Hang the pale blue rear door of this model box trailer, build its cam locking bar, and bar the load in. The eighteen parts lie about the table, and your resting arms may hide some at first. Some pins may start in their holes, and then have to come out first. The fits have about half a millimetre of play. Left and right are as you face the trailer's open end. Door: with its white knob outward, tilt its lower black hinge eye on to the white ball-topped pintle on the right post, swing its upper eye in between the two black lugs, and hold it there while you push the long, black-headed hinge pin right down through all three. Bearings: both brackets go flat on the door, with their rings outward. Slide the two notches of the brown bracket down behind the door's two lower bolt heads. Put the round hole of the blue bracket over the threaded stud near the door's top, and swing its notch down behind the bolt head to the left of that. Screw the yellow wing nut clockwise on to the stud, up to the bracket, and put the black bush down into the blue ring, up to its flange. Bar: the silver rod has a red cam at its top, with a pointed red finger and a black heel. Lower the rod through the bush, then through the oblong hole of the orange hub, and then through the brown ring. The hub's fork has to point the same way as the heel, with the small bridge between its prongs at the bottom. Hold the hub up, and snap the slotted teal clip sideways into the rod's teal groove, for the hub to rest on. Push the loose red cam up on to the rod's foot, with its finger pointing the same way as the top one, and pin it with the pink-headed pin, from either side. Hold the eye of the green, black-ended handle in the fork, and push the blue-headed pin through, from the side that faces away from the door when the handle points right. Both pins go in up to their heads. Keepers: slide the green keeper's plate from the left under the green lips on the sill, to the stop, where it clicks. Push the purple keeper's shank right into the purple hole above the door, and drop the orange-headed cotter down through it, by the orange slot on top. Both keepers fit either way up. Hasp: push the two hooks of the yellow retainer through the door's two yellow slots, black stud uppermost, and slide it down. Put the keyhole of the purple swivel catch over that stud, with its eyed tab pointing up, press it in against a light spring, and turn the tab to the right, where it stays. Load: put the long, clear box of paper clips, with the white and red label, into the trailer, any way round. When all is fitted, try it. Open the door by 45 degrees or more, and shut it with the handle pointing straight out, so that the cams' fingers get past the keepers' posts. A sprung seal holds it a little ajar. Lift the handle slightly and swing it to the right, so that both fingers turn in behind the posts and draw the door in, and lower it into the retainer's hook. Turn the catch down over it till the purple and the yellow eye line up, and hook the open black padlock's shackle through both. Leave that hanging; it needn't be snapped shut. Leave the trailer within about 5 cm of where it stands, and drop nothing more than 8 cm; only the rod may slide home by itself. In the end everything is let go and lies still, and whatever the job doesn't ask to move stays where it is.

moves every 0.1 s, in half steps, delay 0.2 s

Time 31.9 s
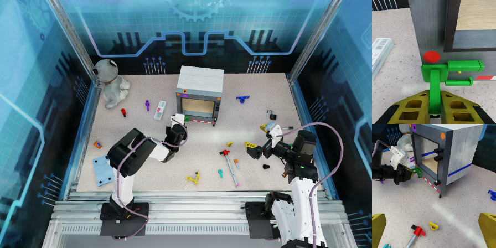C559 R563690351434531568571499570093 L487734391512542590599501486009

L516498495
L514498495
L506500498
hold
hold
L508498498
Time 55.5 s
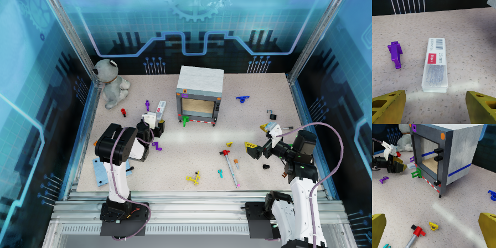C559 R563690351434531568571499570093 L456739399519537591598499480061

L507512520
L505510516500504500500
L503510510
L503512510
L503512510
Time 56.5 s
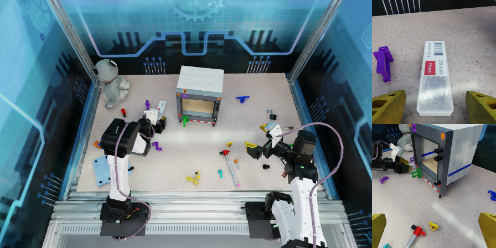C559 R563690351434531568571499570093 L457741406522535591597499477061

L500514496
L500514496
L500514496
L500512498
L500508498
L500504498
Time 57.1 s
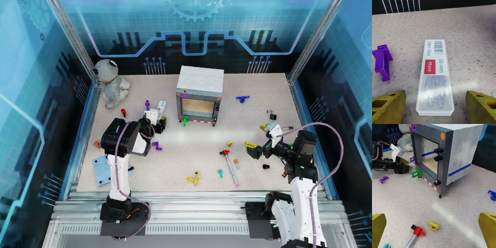C559 R563690351434531568571499570093 L457742406522536591597499477061

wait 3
L500502498498500502495
L500502500500500502495
L500500500500500500490
L500500500500500500490
L500500500500500500490
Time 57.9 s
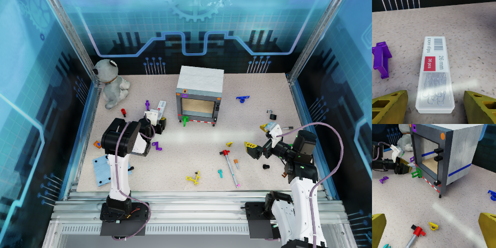C559 R563690351434531568571499570093 L457743406522537590597499477056

L500500500500500500490
L500498500500500500490
L500500500500500500490
L500500500500500500490
L500500500500500500490
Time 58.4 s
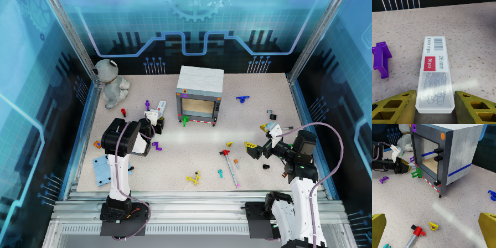C559 R563690351434531568571499570093 L457743406522537590597499477037

L500498500500500500495
L500500500500500500495
L500500500500500500495
L500498500500500500505
hold
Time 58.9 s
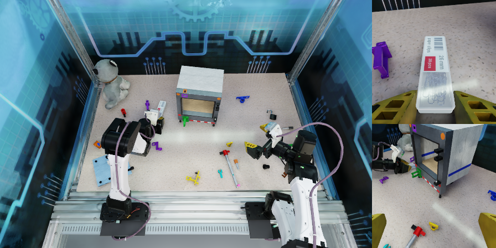C559 R563690351434531568571499570093 L457743406522537590597499477035

hold
L500464500
L500428500
L500394498
L500366500
L500374474
L503396448
L501442420496500498500
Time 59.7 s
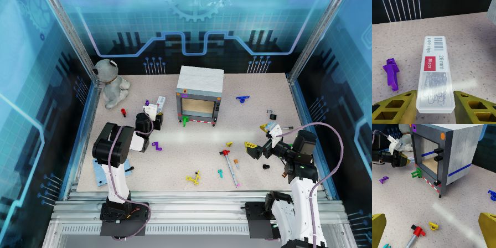C559 R563690351434531568571499570093 L457730405522537590597499477035

L496482402490498499500
L498506396490498499500
L497508426492498498500
L496496430498496496500
L494486428502494496500
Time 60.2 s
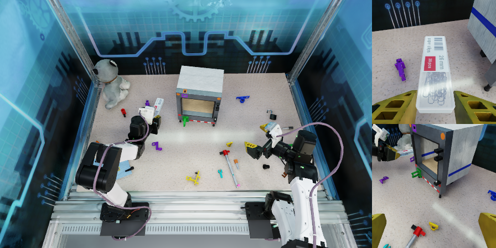C559 R563690351434531568571499570093 L457721389523541588597499475035

L495486410500492494500
L496484434502492494500
L498488436502492494500
L500496428498490494500
L504502408496490494500
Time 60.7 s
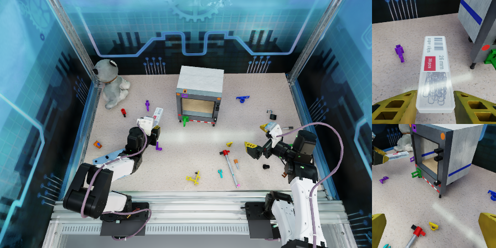C559 R563690351434531568571499570093 L457719378524541588597499475035

L500498434498490494500
L511502443498488496500
L525510444496484496500
L542510431496486496500
L547502445500482496500
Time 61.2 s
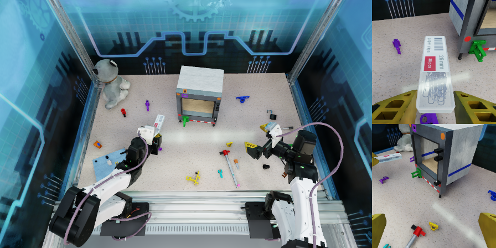C559 R563690351434531568571499570093 L461718365524541588597498474035

L542500467502476496500
L547498481504474496500
L528488498506474494500
L535472508509474489500
L547468513511476487500
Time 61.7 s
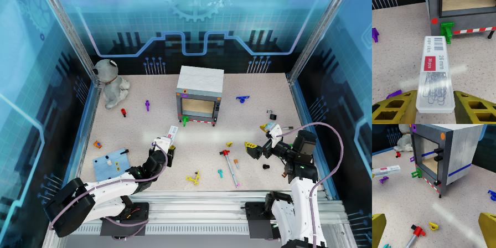C559 R563690351434531568571499570093 L476722354525545586596501472035

L567472512511478489500
L549474507511482489500
L547470509511482487500
L553470509513480487500
L575472507511482489500
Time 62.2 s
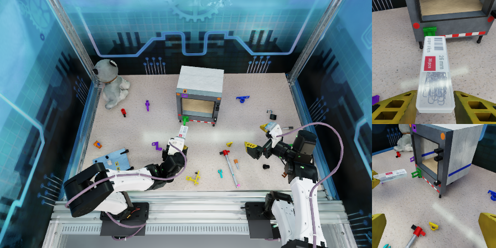C559 R563690351434531568571499570093 L488721354520544588597502477035

L552478503509486491500
L531480518507484492500
L516486531508482496500
L520492537506484498500
L514492529506488498500
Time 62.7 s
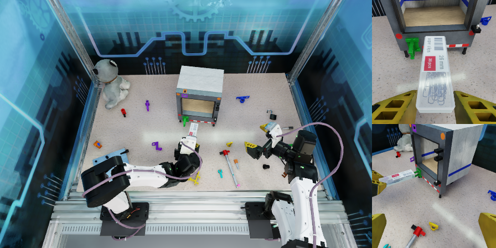C559 R563690351434531568571499570093 L502718356518540590598500480035

L500490530506488496500
L494488532506488496500
L496486534506490494500
L500486530508492494500
L504486528508494494500
